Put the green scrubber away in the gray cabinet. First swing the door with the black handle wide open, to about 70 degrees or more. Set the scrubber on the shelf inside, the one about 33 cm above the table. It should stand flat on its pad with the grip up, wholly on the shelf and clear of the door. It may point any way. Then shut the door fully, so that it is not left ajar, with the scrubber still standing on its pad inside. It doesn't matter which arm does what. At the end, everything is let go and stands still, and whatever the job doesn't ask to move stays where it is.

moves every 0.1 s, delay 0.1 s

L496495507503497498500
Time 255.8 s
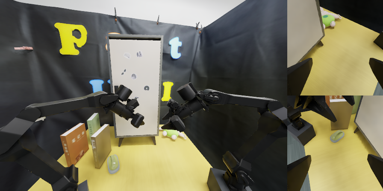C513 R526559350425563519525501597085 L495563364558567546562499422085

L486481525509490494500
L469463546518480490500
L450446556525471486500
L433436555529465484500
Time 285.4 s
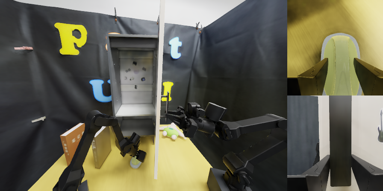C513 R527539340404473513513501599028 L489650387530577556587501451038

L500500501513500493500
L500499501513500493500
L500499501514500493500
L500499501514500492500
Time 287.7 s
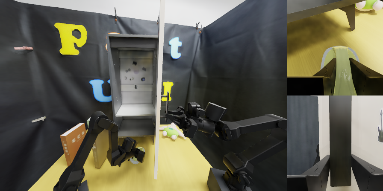C513 R527539340404473513513501599028 L490639388542551575587501451014

hold
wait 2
L499489502
L498480503
L496466504
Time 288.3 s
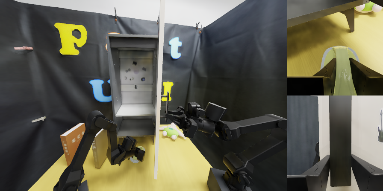C513 R527539340404473513513501599028 L490635389541551576587501452014

L496456505500501500490
L496449506
L496448507500502500490
L496447507
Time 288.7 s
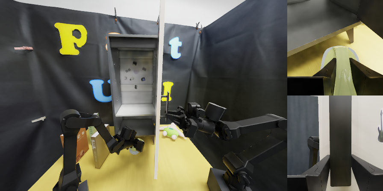C513 R527539340404473513513501599028 L488616391542551575587501451014

L496446507500502500490
L497446506
L496447506
L496447507500501500490
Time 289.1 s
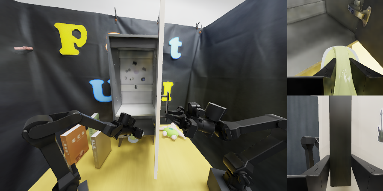C513 R527539340404473513513501599028 L487597394544551574586500449014

L496447507
L496447506500502500490
L496447506
L495448506500502500490
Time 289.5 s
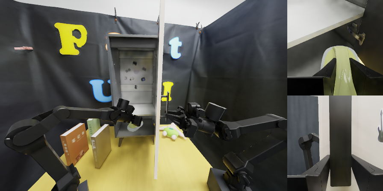C513 R527539340404473513513501599028 L486576397545551573585500448014

L496450506
L496462505
L498471504
L499486502
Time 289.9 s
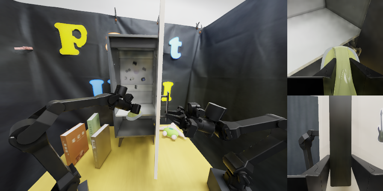C513 R527539340404473513513501599028 L484558399546551573584500446014

L500495501
hold
hold
hold
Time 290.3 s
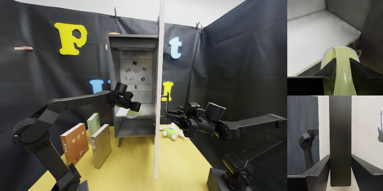C513 R527539340404473513513501599028 L484556400546551573584500446014

hold
L501499504
L502497515
L504494529500498500490
L505493542500495500490
L505494552500494500490
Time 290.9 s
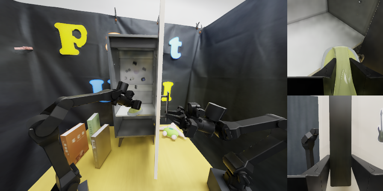C513 R527539340404473513513501599028 L486554410544551573586500448014

L504498560500494500490
L502503563500494500490
R500502499 L499507562500493500490
L496511556500494500490
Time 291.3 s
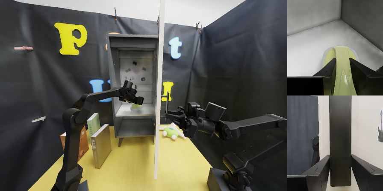C513 R527539340405473513513501599028 L486556435537552577590500456014

L494513547500495500490
L494512536500496500490
L496508522
L499503509
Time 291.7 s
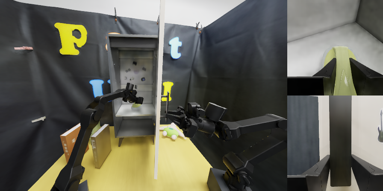C513 R527539340405473512513501599028 L484561450533552579592500462014

hold
hold
hold
hold
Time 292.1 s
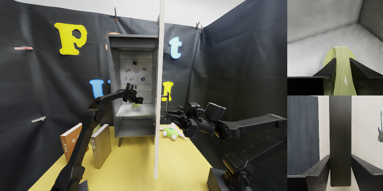C513 R527539340405473512513501599028 L483561450533552579592500462014

L500504500
L500506500
L500508500
L500507499
L500507500
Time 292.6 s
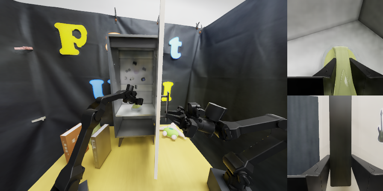C513 R527539340405473512513501599028 L483564450533552579592500462014

L501507500
L500507500
L500507499
L500505500
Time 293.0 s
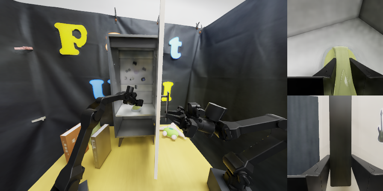C513 R527539340405473512513501599028 L483567450533552579592500462014

hold
L500502500500499500532
L500501500500499500532
L500502500500500500525
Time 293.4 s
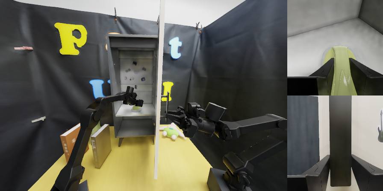C513 R527539340405473512513501599028 L484567450533552579592500462041

hold
hold
hold
hold
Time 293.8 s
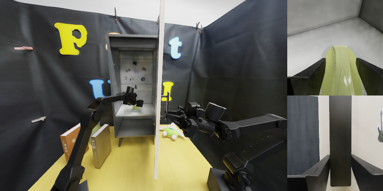C513 R527539340405473512513501599028 L484567450533552579592500462045

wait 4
L498491497
L497483493
L498472481501501500500
L498468473501503500500
